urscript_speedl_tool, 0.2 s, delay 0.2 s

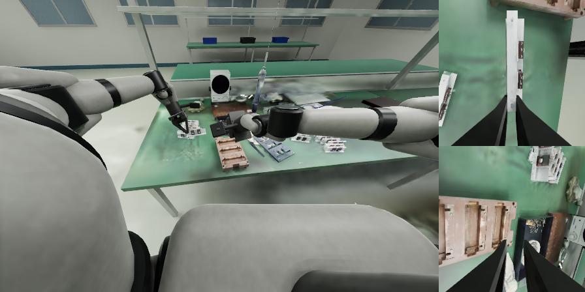R 39 318 391, -38 75 54, -26 -65 71, 19. L -154 367 456, 37 88 -29, 19 -38 -91, 9. Base. Camera 475, 0 72 70, 100 0 0

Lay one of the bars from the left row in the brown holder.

speedl(in_tool([0.030, -0.025, 0.040, -0.29, 0.13, -0.11]), a=5) # right
rq_move(199) # right
speedl(in_tool([0.058, 0.057, -0.001, -0.16, 0.09, -0.46]), a=5) # left
rq_move(255) # left
set_base([0.000, 0.000, 0.00])
